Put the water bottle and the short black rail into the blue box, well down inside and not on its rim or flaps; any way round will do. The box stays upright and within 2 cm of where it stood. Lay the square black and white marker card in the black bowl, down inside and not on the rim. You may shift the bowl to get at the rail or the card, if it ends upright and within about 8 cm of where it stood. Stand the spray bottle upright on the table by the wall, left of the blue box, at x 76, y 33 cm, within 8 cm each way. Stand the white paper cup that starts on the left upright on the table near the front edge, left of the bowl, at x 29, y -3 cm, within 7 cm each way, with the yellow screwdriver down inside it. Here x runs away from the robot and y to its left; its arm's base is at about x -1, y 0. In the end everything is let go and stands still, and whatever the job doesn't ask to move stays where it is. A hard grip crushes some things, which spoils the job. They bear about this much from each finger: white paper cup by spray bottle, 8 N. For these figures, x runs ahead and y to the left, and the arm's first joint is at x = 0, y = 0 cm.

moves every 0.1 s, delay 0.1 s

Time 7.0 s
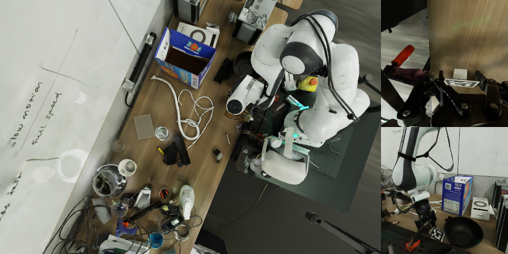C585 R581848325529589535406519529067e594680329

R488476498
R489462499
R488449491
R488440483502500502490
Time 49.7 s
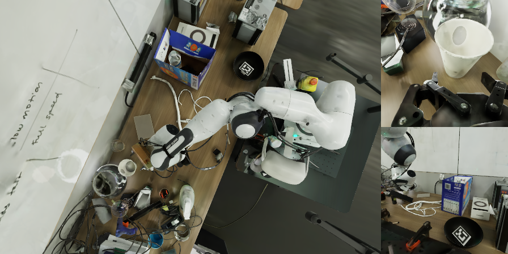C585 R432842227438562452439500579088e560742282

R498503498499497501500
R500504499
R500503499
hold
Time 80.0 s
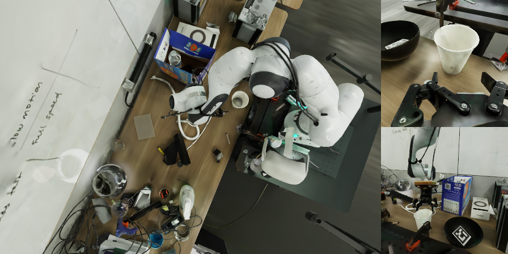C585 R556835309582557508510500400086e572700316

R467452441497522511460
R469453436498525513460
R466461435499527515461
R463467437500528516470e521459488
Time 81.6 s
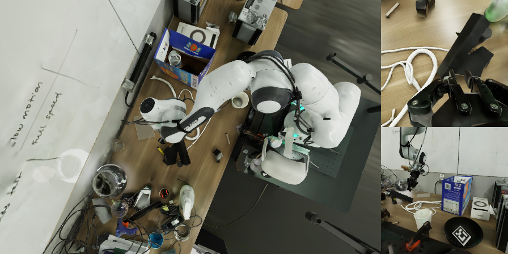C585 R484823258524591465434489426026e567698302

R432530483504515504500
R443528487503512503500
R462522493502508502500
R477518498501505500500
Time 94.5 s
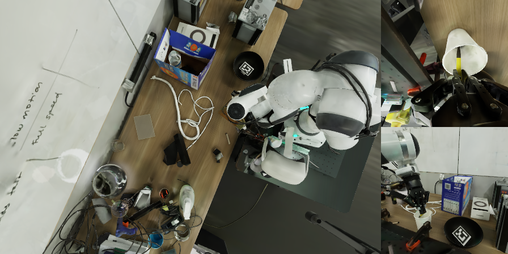C585 R576821315528590533421502561012e603656283

R493528506504499499490e459527475
R493519504504499500490e472520478
R494511503504499500490
R494507502504499499490
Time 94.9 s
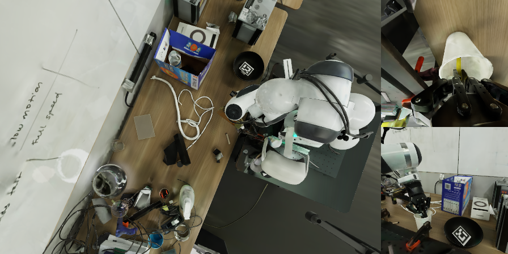C585 R576828316528589535421501561012e593662280

R495505503503500500490
R496504503
R497504503
R498504501
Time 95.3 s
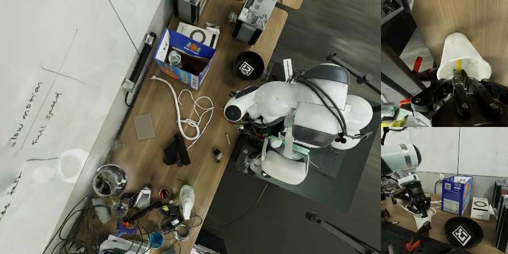C585 R575829317528589536421501561012e591663278

R499503500
hold
hold
hold
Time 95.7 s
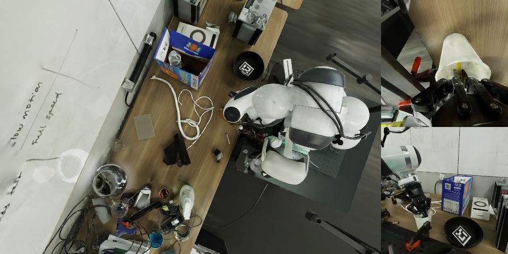C585 R574830317528588538421500561012e590664276

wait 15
R502499499
R502500499
R502500499
hold
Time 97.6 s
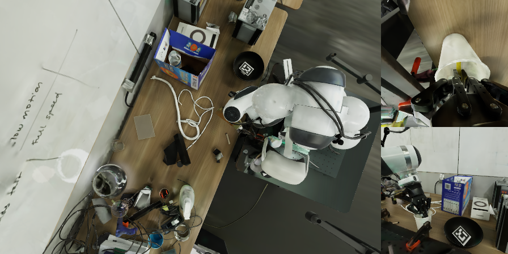C585 R574829317528588537421499561012e590664277

hold
hold
hold
hold
R500500500500499499514
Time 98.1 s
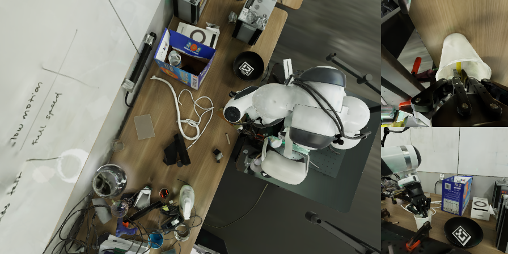C585 R574829317528588537421500561012e590664277

R500500500500499499511
R500500500500499499511
hold
hold
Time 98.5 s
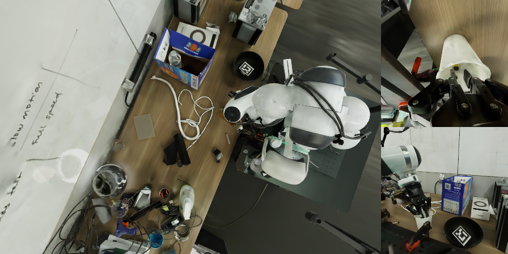C585 R574829317528588537421500561023e590664277

hold
hold
hold
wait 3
R499487501
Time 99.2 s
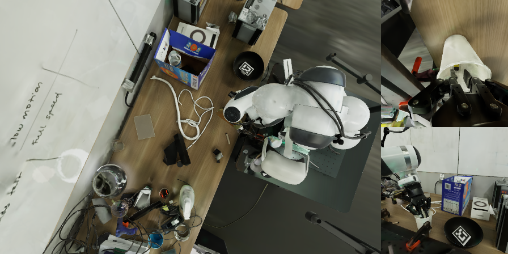C585 R575830316529588537420500561023e590664277

R499476501
R496462498
R495452494
R489456482499501502540e554470508
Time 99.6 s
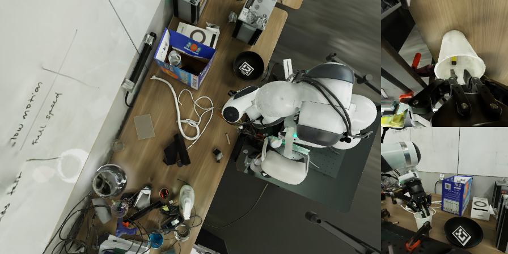C585 R573824318530587539420500560023e595660278

R483463470498501502540
R471473453498501501540
R461480443498500500537
R451484438499500500528
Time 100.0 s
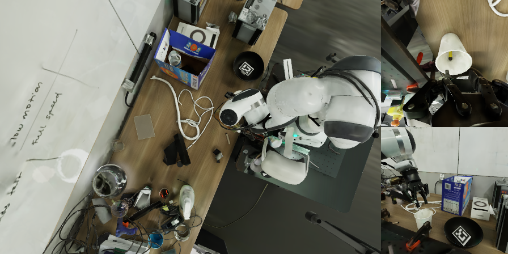C585 R567813310528588537421500561048e607654280

R444486436500500500519
R441488437501500499510
R439490438
R438493438
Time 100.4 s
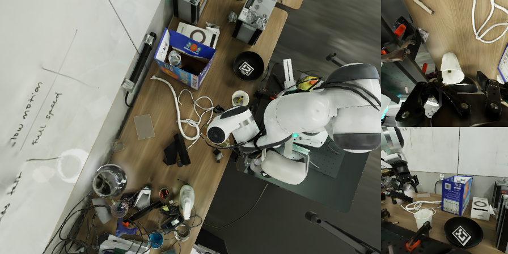C585 R553806291527589536420500561072e608654274

R437496438
R437498437502501498500
R436499436502501498500
R436500435502500498500e461537452
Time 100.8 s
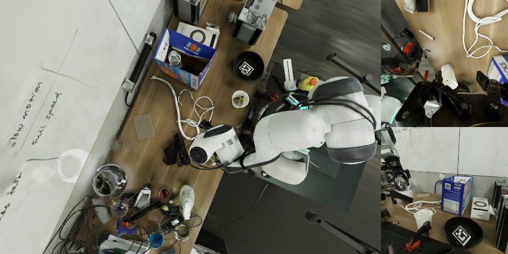C585 R536799272527589536420500561072e603657267

R436500434502500498500e461541451
R438500431503498498500
R440500429503497498500
R445498425503493498500
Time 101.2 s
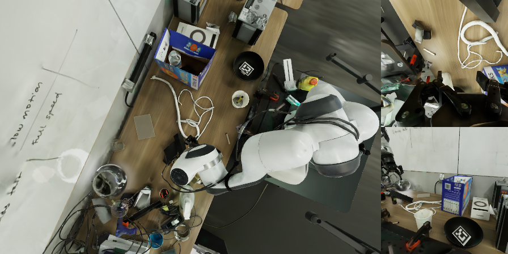C585 R520794254527589536420500560072e596664257

R450498421503491498500
R458496416503487499500
R465496413502484499500
R473495410503481499500
